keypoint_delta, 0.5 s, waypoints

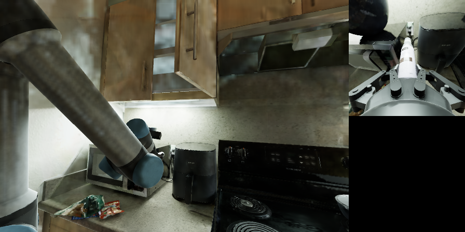R -102 175 706, 9 57 82, 98 11 -18, 49. Camera 420, 0 -7 100, 100 -4 0

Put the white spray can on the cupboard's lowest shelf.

R462355446560503494481490506
